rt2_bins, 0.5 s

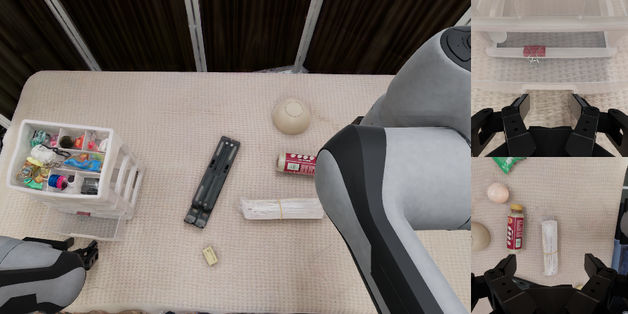R 333 -250 307, 0 0 -100, -100 2 0, 85. L 248 362 26, 54 -6 -84, -13 -99 -1, 54. Camera 156 -45 839, 37 1 -93, -1 -100 -1

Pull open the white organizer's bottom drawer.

0 128 128 128 128 128 128 0 122 129 128 129 130 129 120
